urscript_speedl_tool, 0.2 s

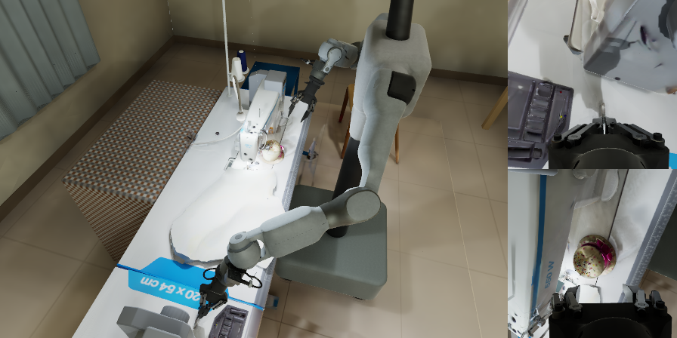R 183 879 1139, -43 85 -31, 89 45 -1, 66. L -171 1047 352, -49 76 -42, -87 -47 16, 5. Camera 1068, 0 73 69, 100 0 0

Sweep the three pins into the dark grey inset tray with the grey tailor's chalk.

speedl(in_tool([0.000, 0.000, 0.000, 0.00, 0.00, 0.00]), a=5) # right
rq_move(66) # right
speedl(in_tool([0.019, -0.091, -0.043, 0.00, 0.00, 0.00]), a=5) # left
rq_move(255) # left
